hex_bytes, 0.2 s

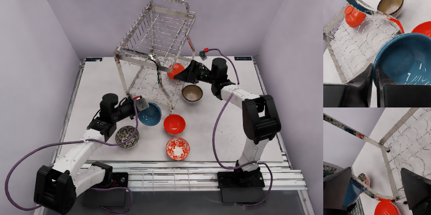R 66 747 616, -88 13 45, 38 76 53, 85. L -105 762 475, 74 30 60, 45 44 -78, 7. Camera 969, -2 86 51, 100 3 0

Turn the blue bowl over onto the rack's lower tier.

73471D7947E68279830028BF7FC7F984C8F4911FFF
